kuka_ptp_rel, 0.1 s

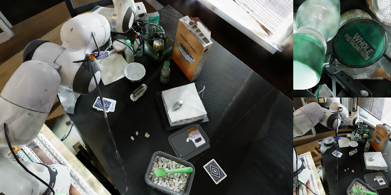R joints 15 71 11 -53 -16 140 12, 801 298 78, 29 9 -95, -29 96 0, 80. Camera 233 -298 901, 33 29 -90, 66 -75 -1

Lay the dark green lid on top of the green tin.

PTP_REL {A1 0.06, A2 0.01, A3 -0.03, A4 0.02, A5 0.03, A6 -0.01, A7 0.04}
GRIP(40.0)
